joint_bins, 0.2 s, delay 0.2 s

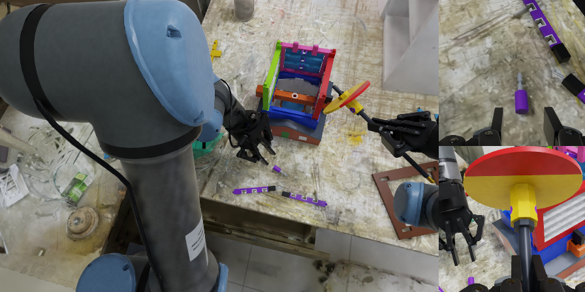R joints -90 -107 -143 19 139 -34, 445 -189 276, 41 76 -51, 83 -54 -14, 10. L joints -81 -123 -126 -46 56 129, 409 40 60, -26 -60 -76, -92 40 0, 34. Camera 91 7 885, 36 21 -91, 23 -96 -13

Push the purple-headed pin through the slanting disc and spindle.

128 128 128 128 128 128 0 128 124 128 130 125 130 99
